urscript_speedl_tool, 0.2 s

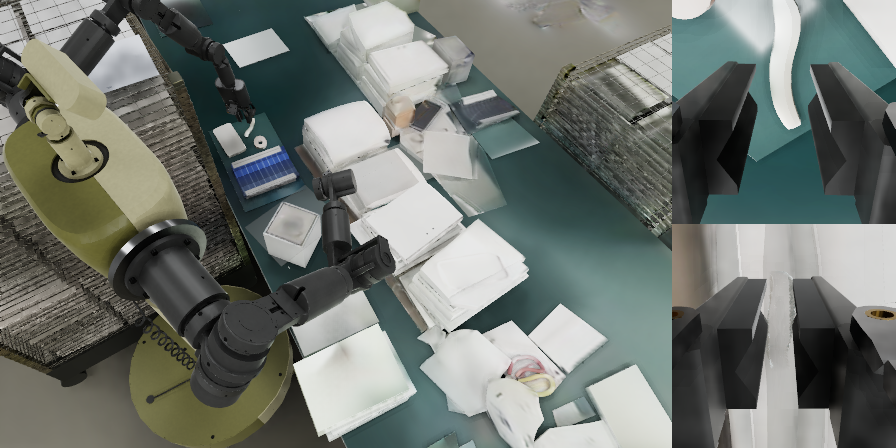R 21 1148 856, 19 77 61, 77 -50 40, 10. L -336 1151 1163, 4 98 21, -97 -1 23, 23. Camera 1235, 0 85 52, 100 0 0

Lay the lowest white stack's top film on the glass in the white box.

speedl(in_tool([0.004, 0.010, -0.007, 0.00, 0.00, 0.00]), a=5) # right
rq_move(255) # right
speedl(in_tool([0.000, 0.000, 0.000, 0.00, 0.00, 0.00]), a=5) # left
rq_move(175) # left
